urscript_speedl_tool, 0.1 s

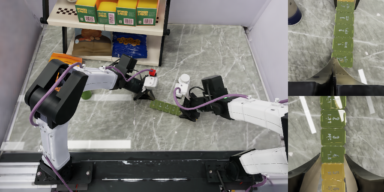R 170 725 294, -69 70 21, 30 1 95, 41. L 52 711 348, 88 43 -20, -22 -1 -98, 0. Camera 755, 1 89 45, 100 -2 0

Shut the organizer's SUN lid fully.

speedl(in_tool([0.000, 0.000, 0.000, 0.00, 0.00, 0.00]), a=5) # right
rq_move(255) # right
speedl(in_tool([0.102, 0.011, -0.086, -0.04, 0.01, 0.04]), a=5) # left
rq_move(255) # left
